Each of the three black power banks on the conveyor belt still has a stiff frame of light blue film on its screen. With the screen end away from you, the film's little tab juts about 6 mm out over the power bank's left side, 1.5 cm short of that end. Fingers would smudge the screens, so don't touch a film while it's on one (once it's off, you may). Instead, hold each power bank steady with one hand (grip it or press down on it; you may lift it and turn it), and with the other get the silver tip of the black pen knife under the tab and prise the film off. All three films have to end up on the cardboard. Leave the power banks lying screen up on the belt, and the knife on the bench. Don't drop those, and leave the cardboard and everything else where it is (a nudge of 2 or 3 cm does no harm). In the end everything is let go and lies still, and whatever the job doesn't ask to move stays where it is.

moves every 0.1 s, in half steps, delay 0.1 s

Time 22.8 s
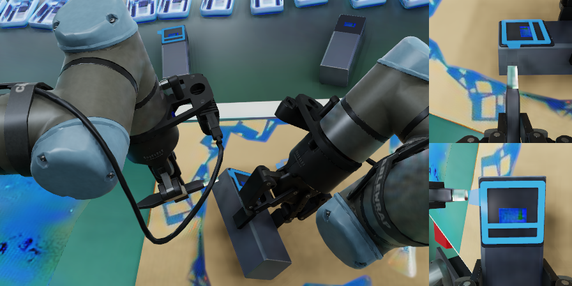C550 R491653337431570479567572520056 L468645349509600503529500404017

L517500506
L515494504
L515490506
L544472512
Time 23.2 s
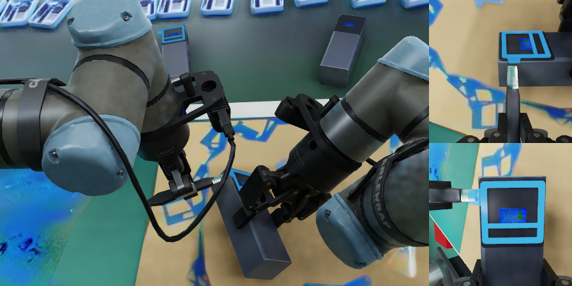C550 R491653337431569479566572520056 L471644350509600503529500404017

L572456523
L561464518
L525486507
hold
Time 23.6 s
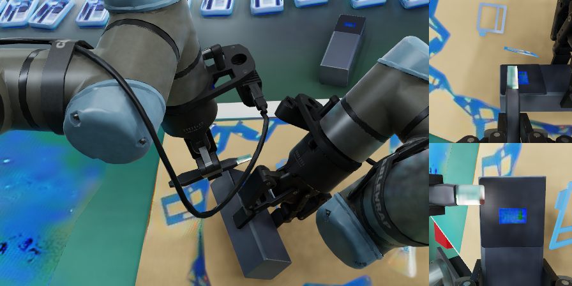C550 R491653337431569479566572520056 L480639353509600503529500404017

hold
hold
hold
hold
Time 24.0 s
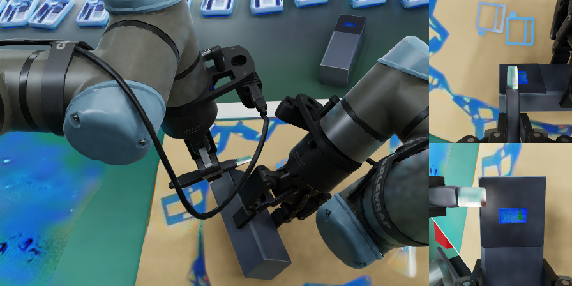C550 R491653337431569479566572520056 L480639353509600503529500404017

L481500494
L462500489
L424500478
L401500469
R500474502 L376500462
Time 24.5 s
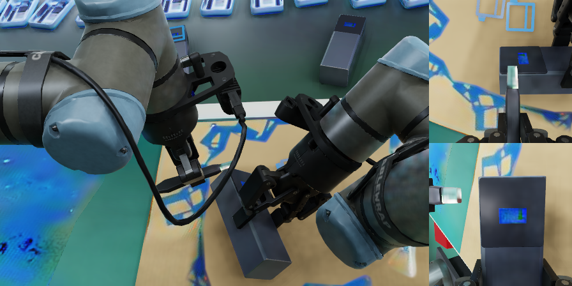C550 R491653337431569479566572520056 L468639349509600503529500404017

R500448502 L372500460
R504442534503474494490 L368500459
R505468536505472491490 L416500473
R508476563508450487490 L416500473
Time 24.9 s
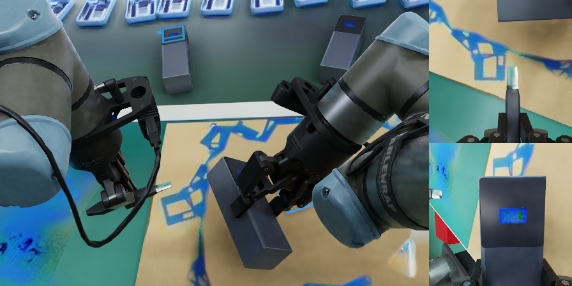C550 R491644341436572472566570529056 L446638343509600503529501404017

R514494579510434483490 L416500475
R515492617516408480490 L389500466
R520510622520402481490 L420500476
R520510622522402483490 L443500481
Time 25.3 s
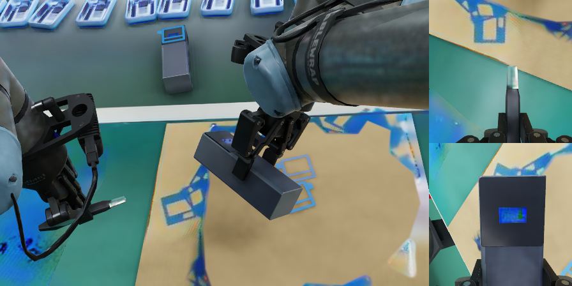C550 R494643358463581454551559563056 L430638338509600503529500404017

R518512621524402487490 L477500491
R516510623525404489490 L491500495
R516512623526404495490
R516510625526402499490
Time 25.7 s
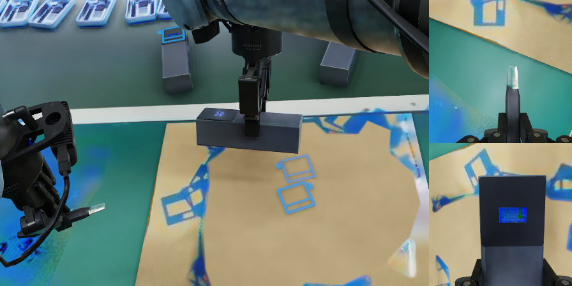C550 R496645381497590456506544590056 L427638337509600503529500404017

R516510623527402505490
R514510625527402507490
R514510625526402511490
R513510627524402515490
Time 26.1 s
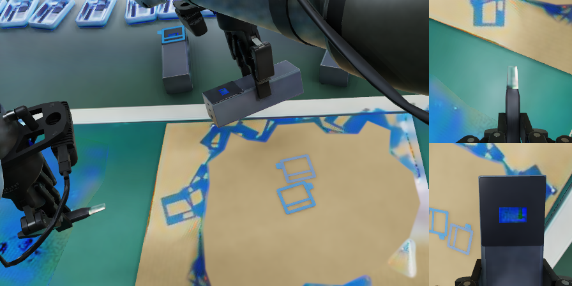C550 R499646403514596477450527582056 L427638337509600503529500404017

R512508625519402520490
R515510627517404520490
R514516625513404523490
R514522623509406523490
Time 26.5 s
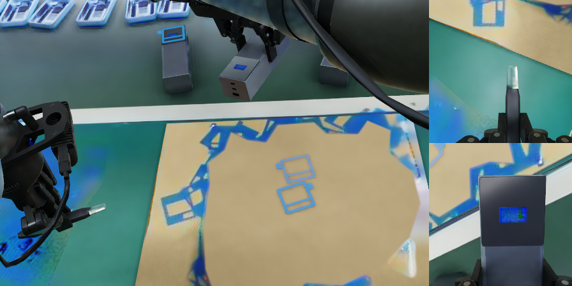C550 R501647426510599496408510539056 L427638337509600503529500404017

R512552595505426520490
R509576567502448514490
R508582529501476506490
R506564513498490502490
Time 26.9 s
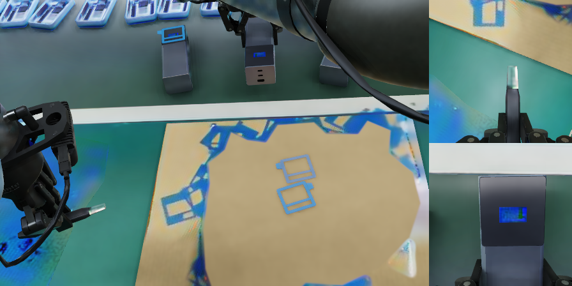C550 R502658440500600500400500502056 L427638337509600503529500404017

R504542501
R504536499
R504520501
R506514499
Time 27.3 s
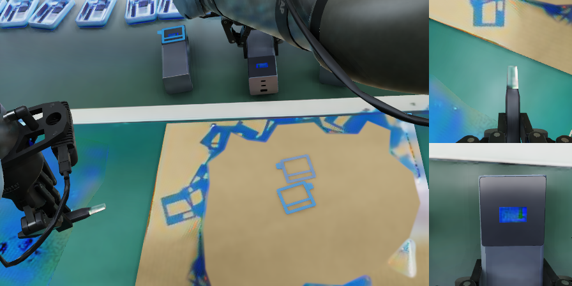C550 R502663440499600500400499502056 L427638337509600503529500404017

R506506499
R504504499
R504504499
R504502501
R504502501
R504502501
R502502500
